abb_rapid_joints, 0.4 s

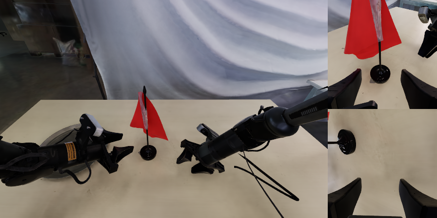R joints 13 104 -39 69 35 -35, 268 -106 53, 12 57 -81, -16 -79 -59, 58. L joints -14 91 -20 48 -49 -20, 291 97 133, 58 -70 -41, -77 -64 0, 59. Camera -6 -12 484, 80 -3 -60, -2 -100 2
T_ROB_R: MoveAbsJ [12.9,103.6,-39.0,69.4,34.8,-34.9], vmax, fine, tool0;
T_ROB_R: g_MoveTo 57.8;
T_ROB_L: MoveAbsJ [-14.0,90.9,-20.4,47.6,-49.3,-19.8], vmax, fine, tool0;
T_ROB_L: g_MoveTo 59.0;

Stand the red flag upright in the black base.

Stop;
